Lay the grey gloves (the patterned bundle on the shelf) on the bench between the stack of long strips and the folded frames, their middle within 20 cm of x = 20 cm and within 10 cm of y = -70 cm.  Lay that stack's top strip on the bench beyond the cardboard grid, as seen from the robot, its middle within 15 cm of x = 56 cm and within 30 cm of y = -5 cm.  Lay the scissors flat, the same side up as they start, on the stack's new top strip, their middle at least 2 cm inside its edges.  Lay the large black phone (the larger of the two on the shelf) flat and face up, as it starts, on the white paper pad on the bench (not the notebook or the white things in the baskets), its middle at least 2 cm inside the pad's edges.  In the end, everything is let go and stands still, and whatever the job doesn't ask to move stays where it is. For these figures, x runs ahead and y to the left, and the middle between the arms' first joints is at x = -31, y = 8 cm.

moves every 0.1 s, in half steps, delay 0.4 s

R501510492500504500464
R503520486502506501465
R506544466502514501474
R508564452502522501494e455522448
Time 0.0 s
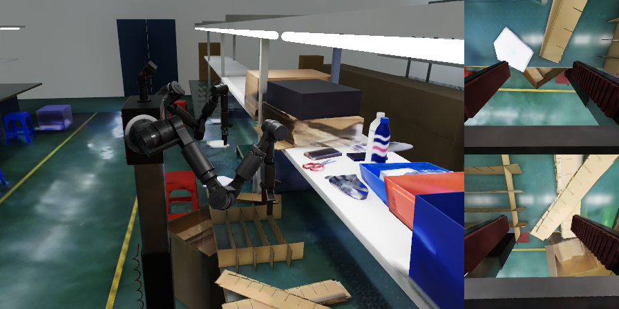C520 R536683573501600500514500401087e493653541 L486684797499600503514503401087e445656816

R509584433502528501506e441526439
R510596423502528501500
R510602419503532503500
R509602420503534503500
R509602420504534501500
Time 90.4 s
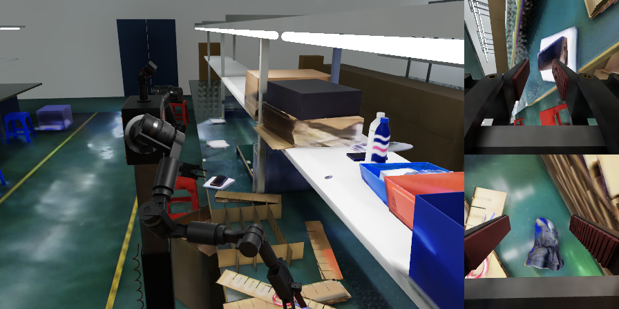C520 R563738484547588489473503404085e440658505 L452743812565542563482589458035e409663821

hold
hold
hold
hold
hold
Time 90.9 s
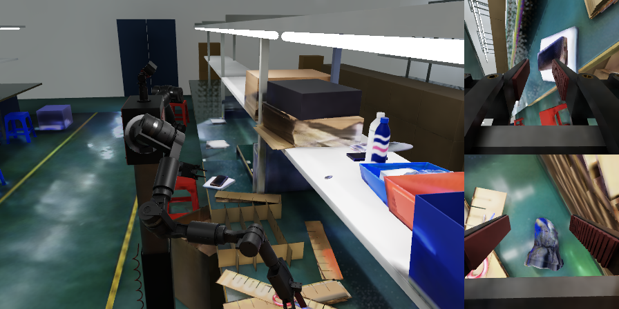C520 R563738484547588489473503404085e440658505 L452743812565542563482589458035e409663821

hold
hold
hold
hold
hold
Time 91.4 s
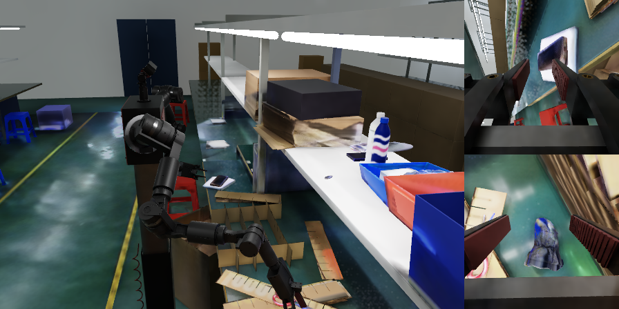C520 R563738484547588489473503404085e440658505 L452743812565542563482589458035e409663821

done
